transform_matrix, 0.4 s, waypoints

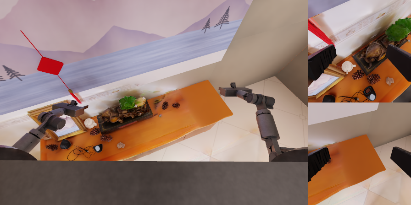R 703 -534 494, 72 -3 -69, -1 -100 4, 96. L 580 526 444, 66 -18 -73, -25 -97 1, 80. Base. Camera 64 0 1369, 51 0 -86, 1 -100 0
right matrix: 0.690 -0.005 0.723 0.703 0.025 -0.999 -0.031 -0.534 0.723 0.040 -0.690 0.494; gripper: 0.096
left matrix: 0.712 -0.252 0.655 0.580 -0.176 -0.968 -0.181 0.526 0.680 0.014 -0.733 0.444; gripper: 0.080
base: 0.000 0.000 0.000

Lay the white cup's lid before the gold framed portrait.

right matrix: 0.778 -0.006 0.628 0.703 0.015 -0.999 -0.029 -0.533 0.628 0.032 -0.777 0.479
left matrix: 0.718 -0.347 0.604 0.571 -0.258 -0.938 -0.231 0.527 0.646 0.010 -0.763 0.430; gripper: 0.073
base: 0.000 0.000 0.001
